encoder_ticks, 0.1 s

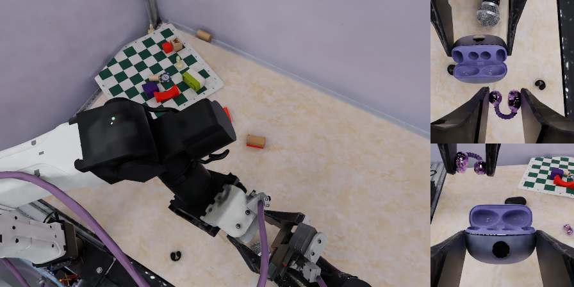R joints 28 83 23 71 -55 8, 230 -22 209, 10 99 11, 99 -10 -1, 65. L joints -41 90 95 -69 34 47, 210 29 262, -11 -67 -74, -99 12 4, 29. Camera 142 -5 753, 35 19 -92, 49 -87 1
2372,2990,2312,2856,1425,2142,65,1585,3070,3134,1262,2440,2577,29

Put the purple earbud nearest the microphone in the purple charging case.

2372,2990,2312,2856,1425,2142,23,1564,3083,3132,1330,2443,2547,0
